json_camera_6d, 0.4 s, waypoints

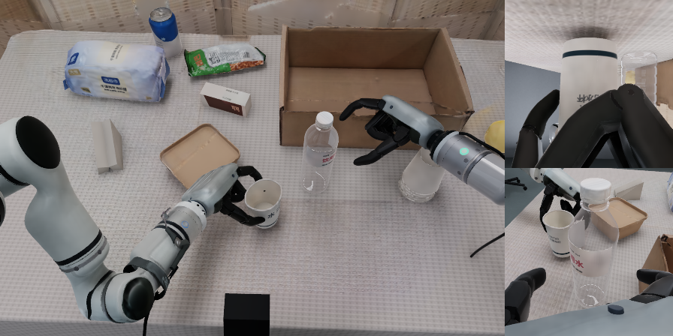R 176 -49 732, -91 33 26, -15 -83 54, 86, tips -3 85 134, -11 155 142, -18 80 87, -32 84 75, -49 86 65. L 15 64 754, 94 23 26, 6 -84 55, 57, tips 21 87 128, 42 134 145, 31 82 79, 47 86 69, 60 82 58. Camera 729, -4 -55 -84
{"right": {"position": [0.176, -0.049, 0.732], "rotation": [-0.390, -0.450, -0.804, -0.146, -0.831, 0.536], "gripper": 0.086, "thumb": [-0.003, 0.085, 0.134], "index": [-0.011, 0.155, 0.142], "middle": [-0.018, 0.080, 0.087], "ring": [-0.032, 0.084, 0.075], "little": [-0.049, 0.086, 0.065]}, "left": {"position": [0.015, 0.064, 0.754], "rotation": [-0.341, 0.498, 0.797, 0.059, -0.835, 0.547], "gripper": 0.057, "thumb": [0.021, 0.087, 0.128], "index": [0.042, 0.134, 0.145], "middle": [0.031, 0.082, 0.079], "ring": [0.047, 0.086, 0.069], "little": [0.060, 0.082, 0.058]}}

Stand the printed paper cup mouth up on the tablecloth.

{"right": {"position": [0.176, -0.049, 0.732], "rotation": [-0.390, -0.450, -0.803, -0.145, -0.831, 0.537], "gripper": 0.092, "thumb": [-0.003, 0.085, 0.134], "index": [-0.011, 0.154, 0.142], "middle": [-0.018, 0.080, 0.087], "ring": [-0.032, 0.084, 0.075], "little": [-0.049, 0.086, 0.065]}, "left": {"position": [0.015, 0.069, 0.763], "rotation": [-0.339, 0.498, 0.798, 0.059, -0.835, 0.547], "gripper": 0.057, "thumb": [0.021, 0.087, 0.128], "index": [0.042, 0.134, 0.145], "middle": [0.031, 0.082, 0.079], "ring": [0.047, 0.086, 0.069], "little": [0.060, 0.082, 0.058]}}
